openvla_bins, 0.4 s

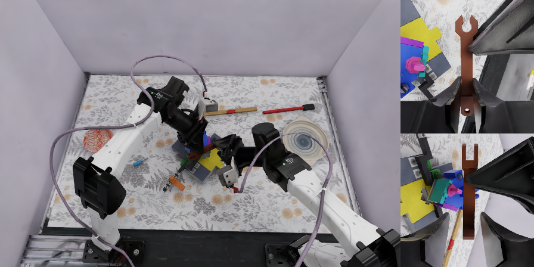R 55 50 760, -86 5 52, -34 -80 -50, 41. L 4 47 764, 73 48 49, 31 41 -86, 14. Camera 909, 0 -46 -89

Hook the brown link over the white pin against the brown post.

121 128 132 129 128 128 113 129 128 127 129 129 128 0
